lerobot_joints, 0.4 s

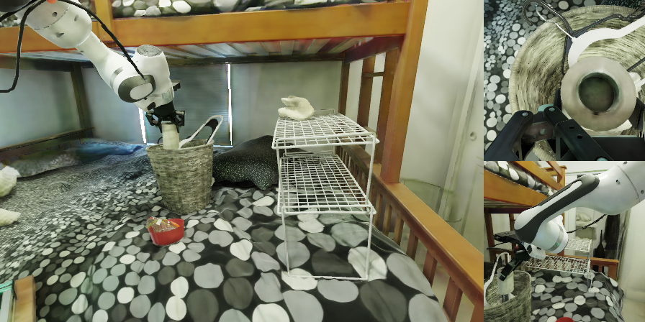R joints 47 23 -9 -103 41 157 130, 598 500 321, 32 53 -79, 83 -56 -3, 63. Camera 217 -492 503, 57 77 -29, 80 -60 -2
{"j1.pos": 47.2, "j2.pos": 22.8, "j3.pos": -8.8, "j4.pos": -102.6, "j5.pos": 41.0, "j6.pos": 157.3, "j7.pos": 130.2, "grip.pos": 71}

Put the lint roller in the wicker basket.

{"j1.pos": 47.0, "j2.pos": 29.6, "j3.pos": -7.2, "j4.pos": -101.6, "j5.pos": 44.0, "j6.pos": 162.9, "j7.pos": 129.6, "grip.pos": 25}
